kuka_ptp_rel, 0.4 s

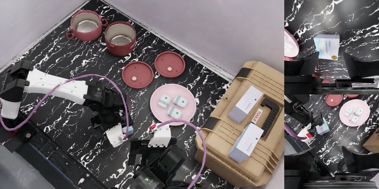R joints -4 52 50 -48 -42 -26, 221 -218 188, 52 62 -59, 68 -71 -16, 92. L joints -54 115 91 -52 11 63, 249 -33 68, -1 -32 -95, -89 44 -14, 92. Camera -17 -356 1131, 37 27 -89, 63 -77 3

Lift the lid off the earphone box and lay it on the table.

R: PTP_REL {A1 -0.55, A2 0.37, A3 0.01, A4 -0.19, A5 -0.69, A6 -0.18}
R: GRIP(91.8)
L: PTP_REL {A1 0.44, A2 1.53, A3 -0.95, A4 2.68, A5 0.32, A6 0.59}
